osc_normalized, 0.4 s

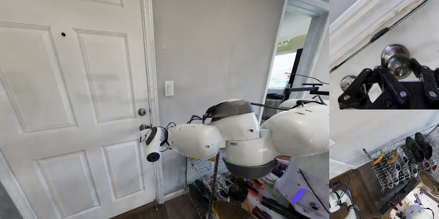R 786 322 133, 96 -27 0, 16 56 -81, 54. Camera 52 611 516, 80 -54 -27, -57 -82 -4

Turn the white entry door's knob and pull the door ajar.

[0.001, -0.001, -0.004, -0.424, 0.116, 0.007, 0.68]
